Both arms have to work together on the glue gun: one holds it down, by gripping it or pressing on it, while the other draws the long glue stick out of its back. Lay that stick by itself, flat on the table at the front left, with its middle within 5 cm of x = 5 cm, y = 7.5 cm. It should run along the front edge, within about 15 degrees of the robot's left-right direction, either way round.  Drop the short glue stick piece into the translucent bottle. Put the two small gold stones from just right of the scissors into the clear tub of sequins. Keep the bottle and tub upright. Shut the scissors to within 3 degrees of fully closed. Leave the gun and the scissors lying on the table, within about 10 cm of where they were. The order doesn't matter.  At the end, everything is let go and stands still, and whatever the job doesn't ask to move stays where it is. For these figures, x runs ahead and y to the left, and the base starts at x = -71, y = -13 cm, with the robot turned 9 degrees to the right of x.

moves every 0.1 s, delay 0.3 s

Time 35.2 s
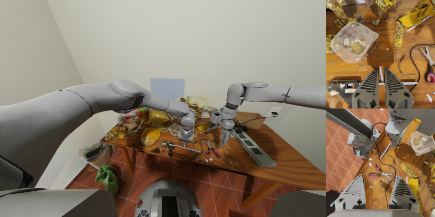C530 R585630361486599501475495597119e629537284 L541660377510596525594499465018e471523325 E500530

hold
hold
L500501500499500500487
L500501500499500500487
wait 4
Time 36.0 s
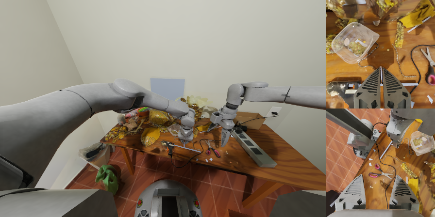C530 R585630361486599501475495597119e629537284 L541660377510596525594499465006e471523325 E500530

L501501499500500500506
L501501499
L500501500
hold
L500492500
L500484501
L497468505502500499500
L493457506504501498500
L479459503512506494500
L465466499519510490500
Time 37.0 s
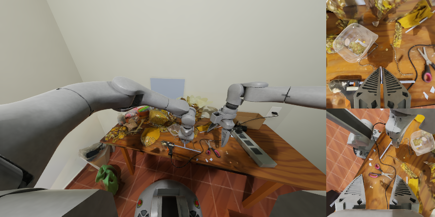C530 R585630361486599501475495597119e629537284 L541656376511597524593499464006e468520325 E500530

L457475492522512487500e420479497
L458477490523512485500e423493492
L458477491522511485500
L455478495521509485500
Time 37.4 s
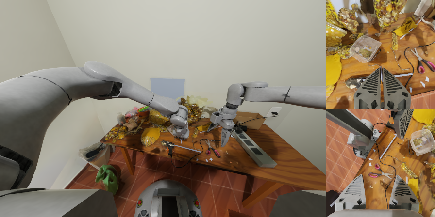C530 R585630361486599501475495597119e629537284 L532644376522590539588499453006e450510326 E500530

L448479507517504488500
L442478516514500491500e434515467
L443478529510494494500e444507465
L443482535505490497500
